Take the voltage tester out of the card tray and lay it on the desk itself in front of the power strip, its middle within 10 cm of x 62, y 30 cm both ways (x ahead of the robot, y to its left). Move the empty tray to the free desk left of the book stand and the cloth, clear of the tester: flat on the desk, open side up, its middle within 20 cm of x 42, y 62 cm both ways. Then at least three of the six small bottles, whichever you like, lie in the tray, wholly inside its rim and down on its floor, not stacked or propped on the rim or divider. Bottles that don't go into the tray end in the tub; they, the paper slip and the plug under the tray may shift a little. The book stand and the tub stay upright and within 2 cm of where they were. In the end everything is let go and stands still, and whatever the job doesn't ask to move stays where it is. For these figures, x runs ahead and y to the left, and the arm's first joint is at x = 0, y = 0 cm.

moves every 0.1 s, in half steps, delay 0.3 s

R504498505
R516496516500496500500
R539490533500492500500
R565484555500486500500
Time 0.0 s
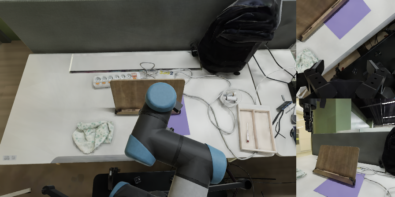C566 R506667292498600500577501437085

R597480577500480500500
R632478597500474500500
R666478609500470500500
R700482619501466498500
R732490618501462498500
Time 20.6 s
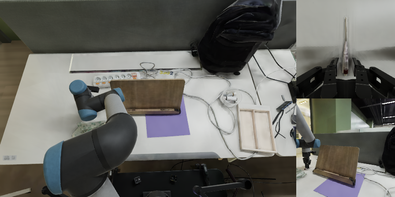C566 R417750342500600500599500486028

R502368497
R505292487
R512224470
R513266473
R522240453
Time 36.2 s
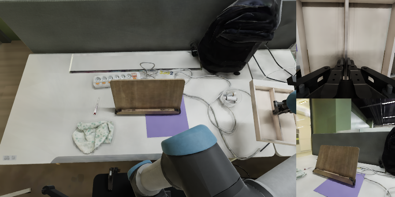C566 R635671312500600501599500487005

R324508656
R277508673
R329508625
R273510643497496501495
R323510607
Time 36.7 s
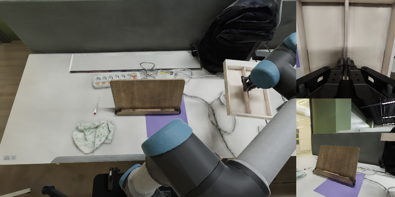C566 R609671340500600501599500489005

R258510626497494501495
R308510594
R237508605
R294508577
R219508584500496500495
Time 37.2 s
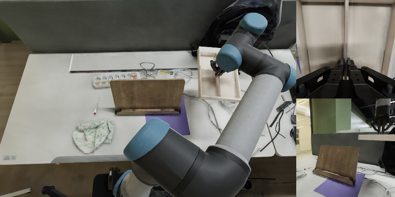C566 R579671359500600500600500491005

R280510561
R208510559500494500495
R272510540
R199510531497494501495
R264508519
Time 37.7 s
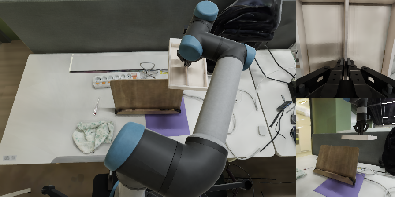C566 R540671373500600501600500493005

R194508503
R264510496
R197510472498496499495
R266510472
R204510444498494499495
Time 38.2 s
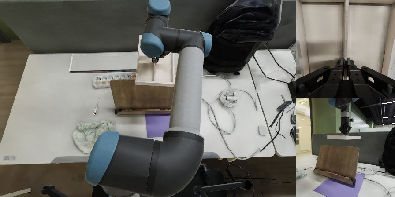C566 R500671377500600501600500495005

R273510451
R216510417
R284510432
R234510394498494499495
R296510414
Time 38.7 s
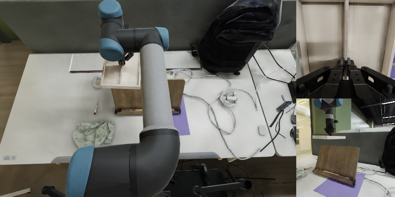C566 R461671371500600501600500497005

R252510377
R312510402
R275510365498496499495
R331510392
R301510356
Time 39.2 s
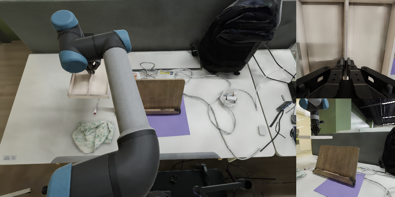C566 R426671357500600501600500500005

R287510328498496499495
R327510355
R321510336
R331510327498496499495
R335510320
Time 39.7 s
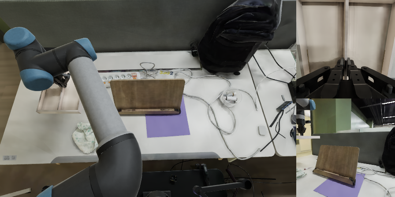C566 R396671337500600501600500501005

R352512326498496499495
R379512348
R411512384
R444510423
R468510455
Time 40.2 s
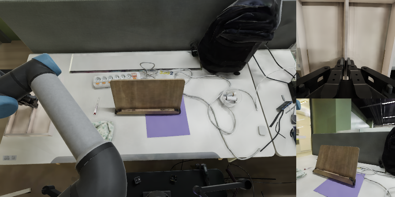C566 R373671312499600501600500503005

R481510476
R491510488
R493510492
R496510495
R499508497
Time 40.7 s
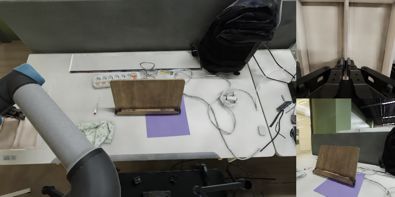C566 R366671303499600500600501503005

R500504500
hold
hold
R495518509
R477572524
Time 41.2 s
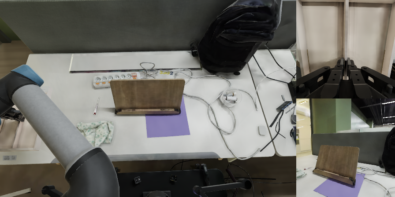C566 R365672302500600500600500503005

R455648544
R439736560
R448708551
R448760551
R466698536
R468740533
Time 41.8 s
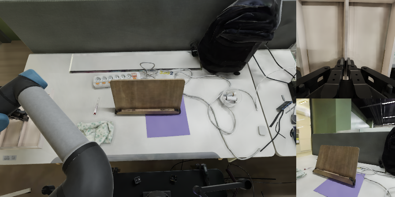C566 R361687307500600500600500503005

R476764526
R483716518
R491714511
R498670503
R502620501
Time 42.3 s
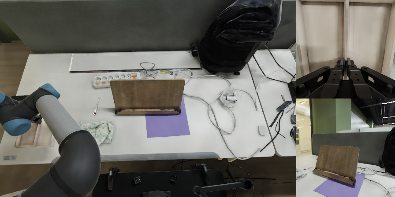C566 R354726313500600500600500503005

R503576499
R503542499
R503522499
R503510499
hold
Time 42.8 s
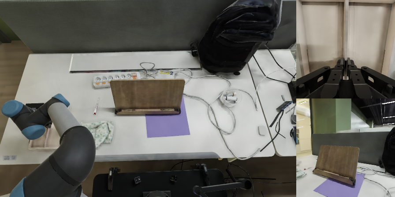C566 R353746314500600500600500503005

R502496501
R502494501
R501492503
R501492503
R501492503
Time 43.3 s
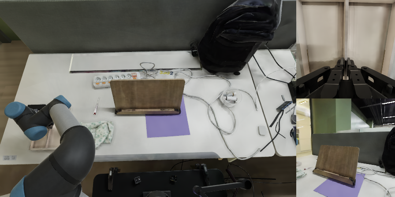C566 R354749313500600500600500503005

R499492502
R498492503
R498492503
R498494503
R498494503
R497496501
hold
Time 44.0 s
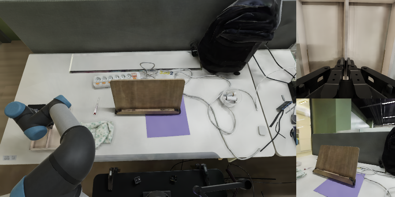C566 R354748313500600499600500503005

hold
hold
R500502500500498500525
R500502500500498500525
R500502500500498500525
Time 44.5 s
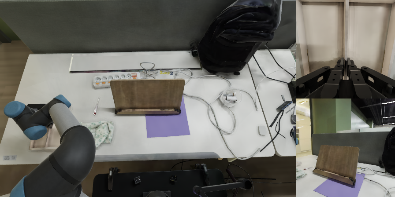C566 R354747314500600500600500503005

R500502500500500500525
R501502498500500500513
hold
hold
R501482498
